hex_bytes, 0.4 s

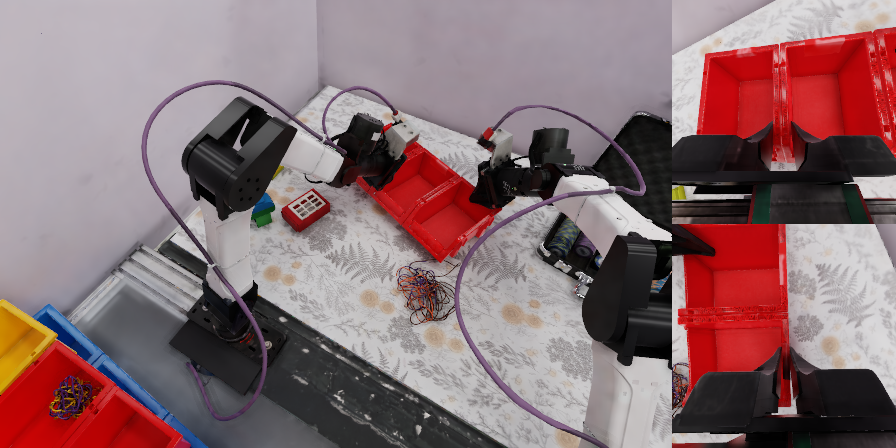R 318 640 537, -47 64 61, 80 1 60, 10. L 123 643 607, 64 54 55, 58 14 -81, 26. Camera 706, 0 81 58, 100 0 0

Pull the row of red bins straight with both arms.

73C88771BA0280364AFFF798A816BEA5C7986B1FFF
